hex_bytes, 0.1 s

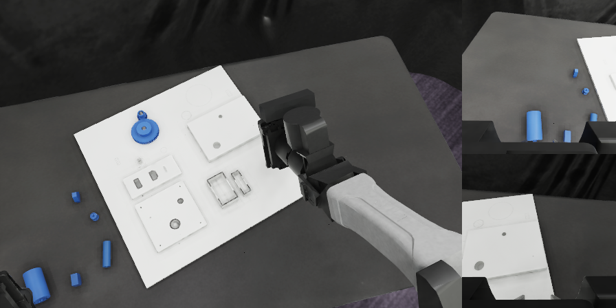R 92 717 352, -29 59 75, 93 1 36, 32. L -332 647 44, -32 64 70, 91 0 42, 32. Camera 780, 1 91 42, 100 -1 0

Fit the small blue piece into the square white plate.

7C08D77B27B381883597680080080080080080091F
